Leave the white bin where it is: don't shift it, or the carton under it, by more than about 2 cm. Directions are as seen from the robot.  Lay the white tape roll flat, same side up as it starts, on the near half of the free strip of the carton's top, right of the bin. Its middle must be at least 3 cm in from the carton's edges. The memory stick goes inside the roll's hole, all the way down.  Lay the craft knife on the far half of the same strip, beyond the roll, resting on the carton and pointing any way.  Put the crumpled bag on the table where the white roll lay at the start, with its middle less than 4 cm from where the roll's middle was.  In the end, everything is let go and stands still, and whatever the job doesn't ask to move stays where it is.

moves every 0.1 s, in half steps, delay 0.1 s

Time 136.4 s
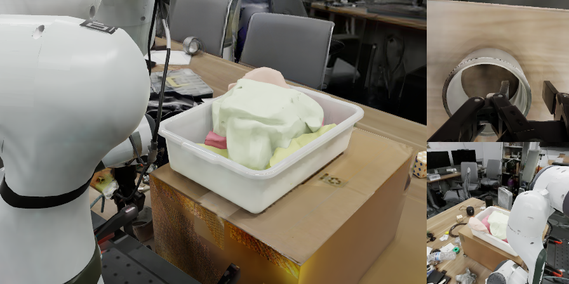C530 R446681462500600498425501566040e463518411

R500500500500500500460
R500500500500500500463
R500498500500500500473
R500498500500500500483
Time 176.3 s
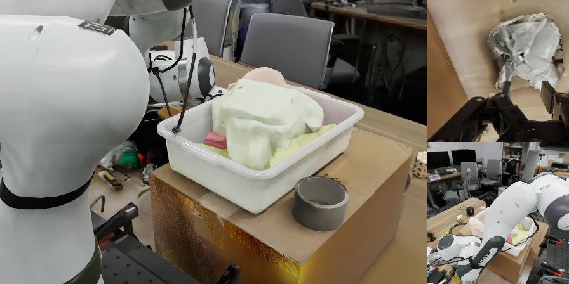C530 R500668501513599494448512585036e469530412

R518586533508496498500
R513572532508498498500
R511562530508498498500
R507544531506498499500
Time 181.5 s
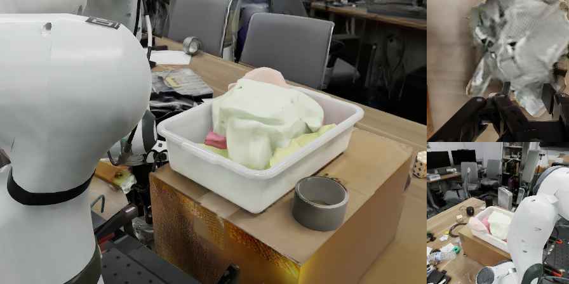C530 R458683460504599487427512568036e455518412

R496484519508502500500
R497486515508502500500
R498490511
R499494504
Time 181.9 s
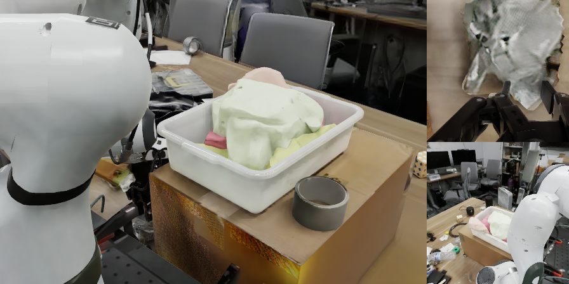C530 R458681462505599491428510568036e455517411

hold
hold
hold
hold
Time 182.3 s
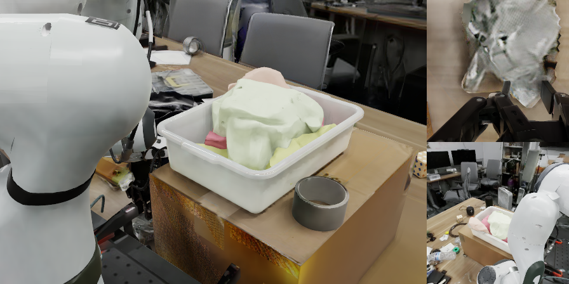C530 R458681462505600491428509569036e455517411

hold
hold
hold
R498478502496498499511
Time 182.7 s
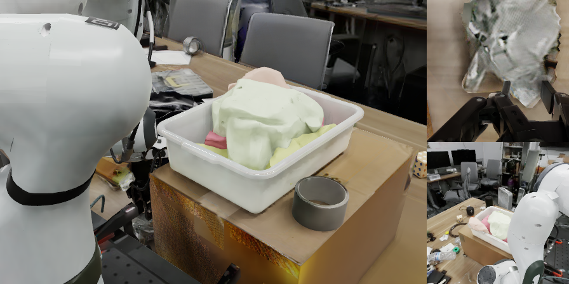C530 R458681462504600491428509569036e456516411

R499454504493498495511
R491418516490486494509
R483390522486474493500
R463390543489446496500
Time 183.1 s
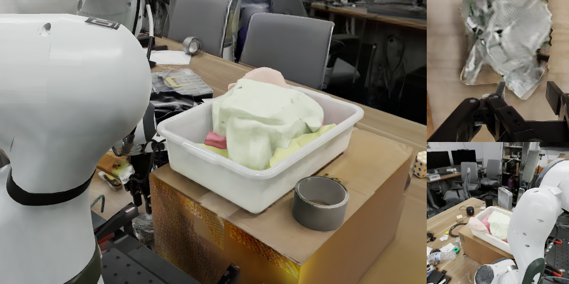C530 R457674466506599490425511566048e455512410

R448402561491424498500
R440440571497408503500
R440474579499402504500
R443502583504400509500
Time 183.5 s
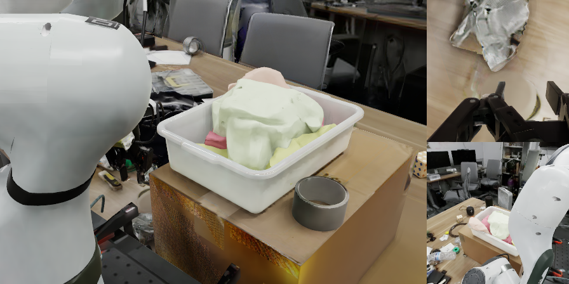C530 R447660476508600494405509530048e455505407

R448518586507398513500
R448530594514398515500
R446536603521398518500
R442538606525408519500
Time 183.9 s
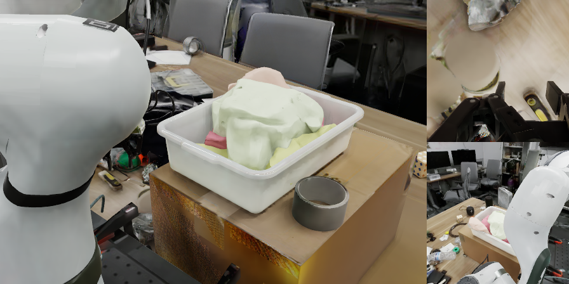C530 R438659488502600504402503478048e459510409

R442540604527416518500
R446538595524434515500
R450538587523448511500
R467534563516468507500
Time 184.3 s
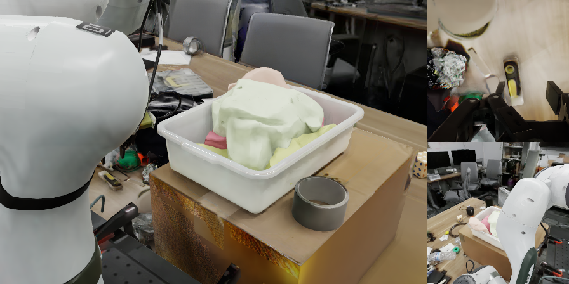C530 R430660500490598514417500445048e465518411

R479532542509482504500
R489528525504490501500
R493524516502494502500
R497522513
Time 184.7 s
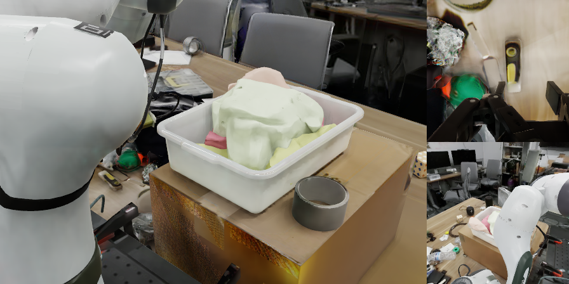C530 R428662504488598517420500440048e466523412

R498522511
R497520507
R497516505
R497508503
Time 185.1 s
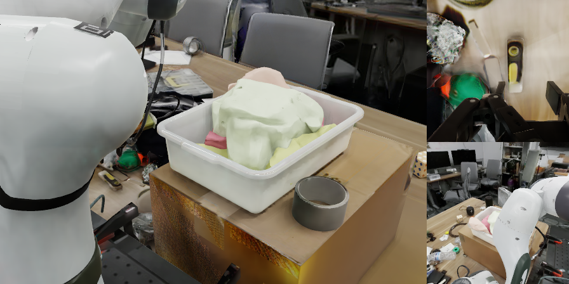C530 R428664505487598517421501438048e466525412

hold
hold
R500494500
R500496498
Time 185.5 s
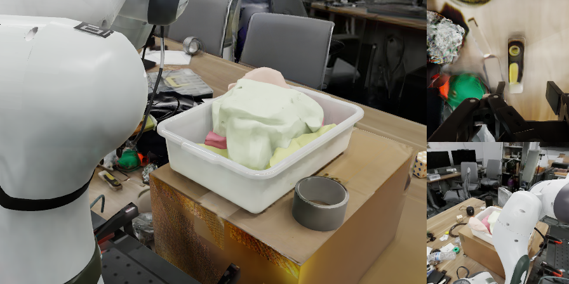C530 R428665506487598518421501438048e466526412

R501496496
R501498496
R501498496
R501498496
R501498496
R501498496
R501498496
R501498496
R501498496
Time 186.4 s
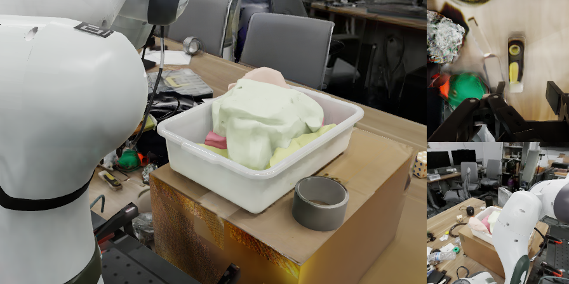C530 R428664506486597518421500439048e466526412

R501498496
R501498496
R501498496
R501496496
R502496498
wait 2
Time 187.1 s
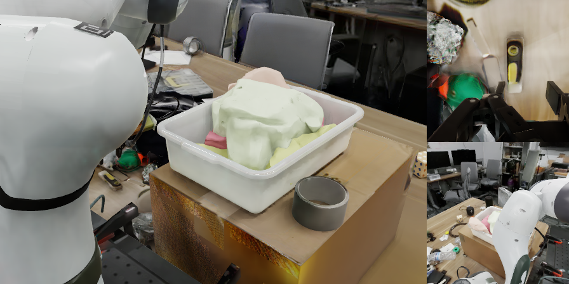C530 R428664505486598517421500438048e466526412

hold
hold
hold
hold
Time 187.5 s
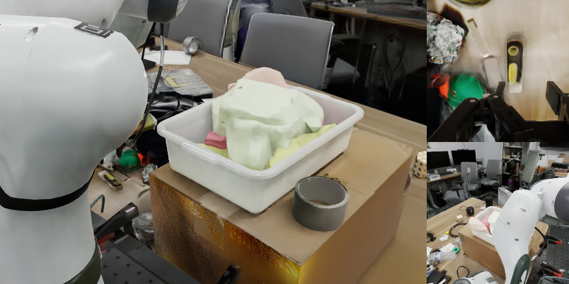C530 R428664505487598517421500438048e466526412

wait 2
R497526507500498500500
R494550512500496500500
R491572516500494500500
R489588523502492500500
R490592527
R490588529
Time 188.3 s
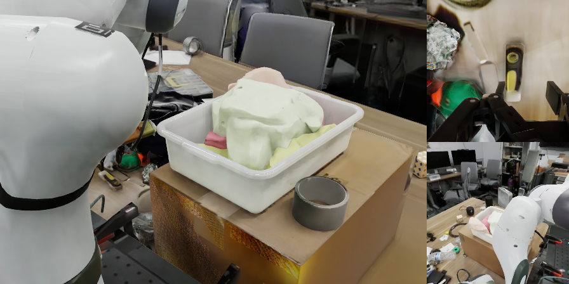C530 R427672504487598516424501435048e464532413

R493578530
R493568530
R496556528
R498548525
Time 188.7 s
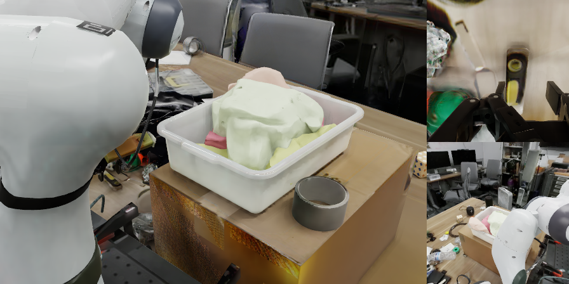C530 R425680506487598517424501435048e462541413

R501538520
R504530518
R505524513
R505520511
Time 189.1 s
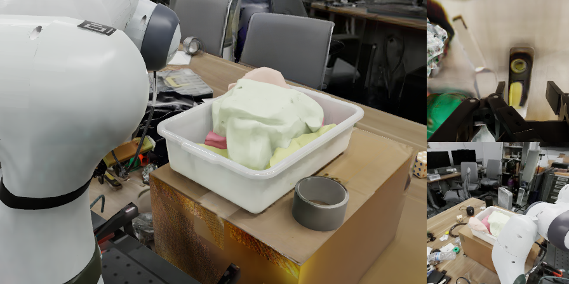C530 R425682508487597518424502435048e461545413

R504518507
R504518507
R502516508
R500510510
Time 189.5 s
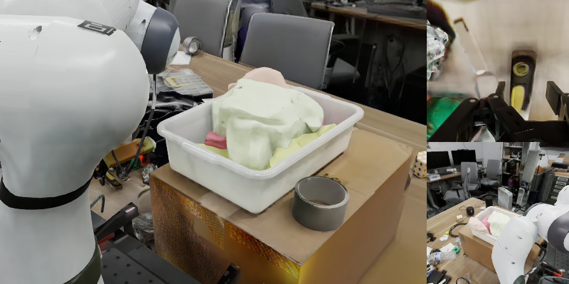C530 R426684507487598517424502435048e461546413

R498504509
R497498507
R499496504
R500496500
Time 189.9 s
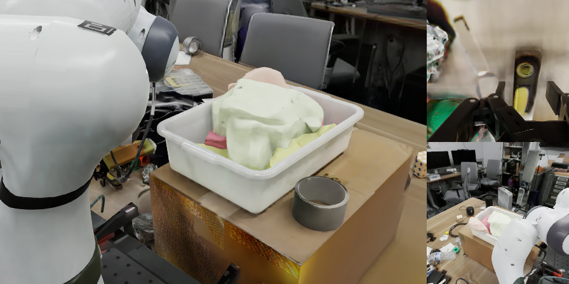C530 R425685509487598517424501435048e461549413

R502496498
R501498496
R501498496
R501498496
R501498496
R501498496
R501498496
R501498496
R501498496
R501498496
R501498496
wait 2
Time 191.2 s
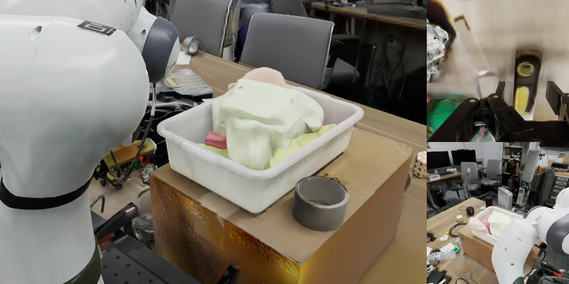C530 R425685509487598517424501435048e461549413

R500496500
R500496500
R500496502500500500460
R500496502500500500460
R500496500500500500460
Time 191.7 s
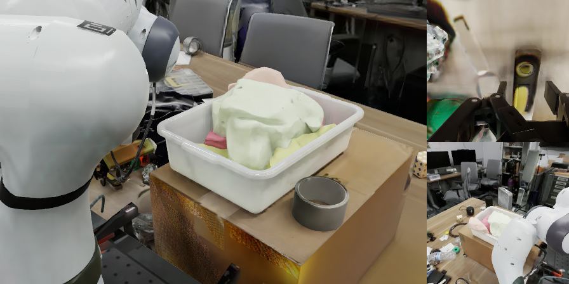C530 R425685509487598517424501435035e461548413

R500498500500500500466
R500500500500500500474
R500500500500500500474
R500500500500500500474
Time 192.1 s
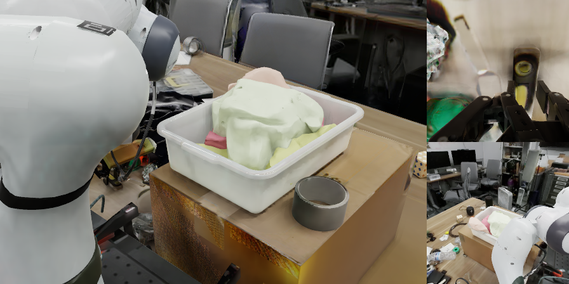C530 R425685509487598517424501435026e462547413

hold
R505468495
R510438490
R520392481
R529358473
R538330460
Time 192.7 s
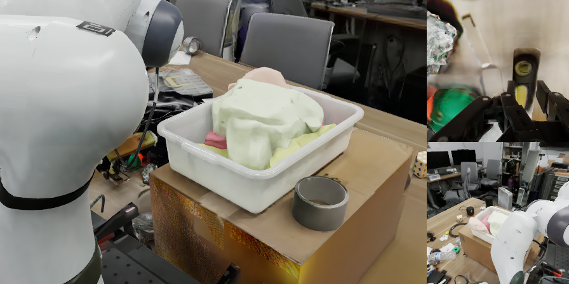C530 R427675508486598517425501434026e465537413

R546316448
R551312437500506500490
R556312430500508500490
R561316426498512500490
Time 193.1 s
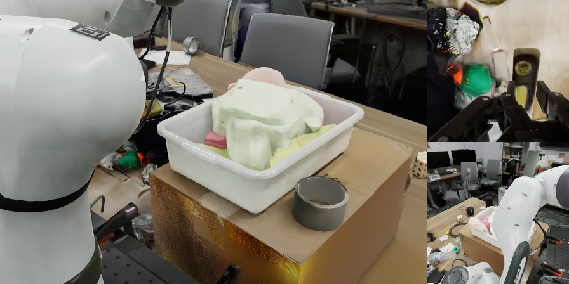C530 R434648504486597518425501434026e472513407

R565320426498514500490
R569324427498514498490
R573324426498514498490
R580326428500512498490
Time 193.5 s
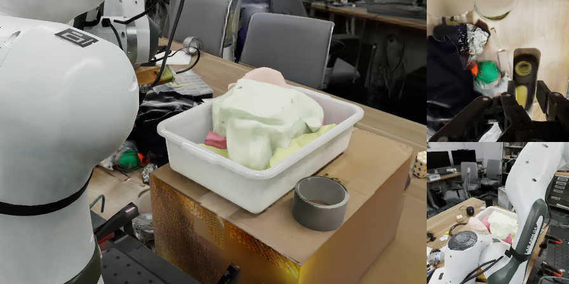C530 R444623496486597519421500439026e478490394

R584328429500512498490
R594336429500512498490
R600340428501512496490
R610352425501512496490
